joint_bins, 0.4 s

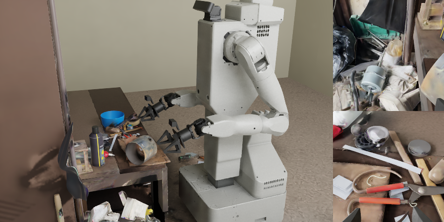R joints 33 -5 -1 126 -5 -27 3, 423 -215 111, 91 9 -41, 8 -100 -4, 45. L joints -30 3 2 -126 4 27 0, 451 236 137, 94 0 -35, 0 -100 1, 90. Camera 961 1703 882, -32 -88 -34, -94 34 0

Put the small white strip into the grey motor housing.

140 116 140 134 129 131 142 132 128 128 128 128 128 128 128 254
